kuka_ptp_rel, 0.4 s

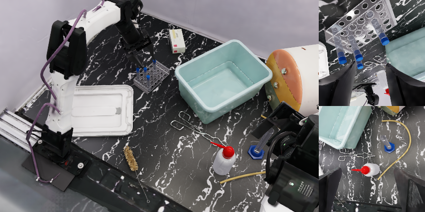R joints -3 51 75 -57 -12 16, 237 -270 330, 84 16 -53, -2 -95 -31, 89. L joints 2 124 109 -66 20 -50, 433 229 114, 17 -35 -92, 73 -58 36, 49. Camera -191 -185 975, 46 27 -85, 50 -87 0

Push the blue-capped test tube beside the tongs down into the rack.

L: PTP_REL {A1 -3.27, A2 -6.63, A3 -8.80, A4 8.53, A5 -6.10, A6 9.94}
L: GRIP(47.7)
